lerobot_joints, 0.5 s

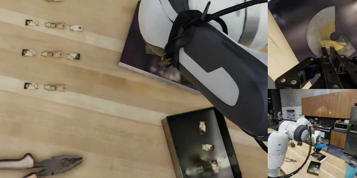R joints -34 18 30 -113 -12 130 -43, 608 -59 34, 1 -2 -100, -72 70 -3, 11. Camera 297 206 695, 27 -27 -92, -7 -96 26
{"j1.pos": -33.9, "j2.pos": 18.3, "j3.pos": 30.4, "j4.pos": -112.8, "j5.pos": -12.0, "j6.pos": 130.0, "j7.pos": -43.2, "grip.pos": 13}

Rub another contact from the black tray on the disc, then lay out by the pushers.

{"j1.pos": -34.3, "j2.pos": 18.3, "j3.pos": 28.7, "j4.pos": -112.7, "j5.pos": -10.0, "j6.pos": 129.4, "j7.pos": -26.7, "grip.pos": 0}
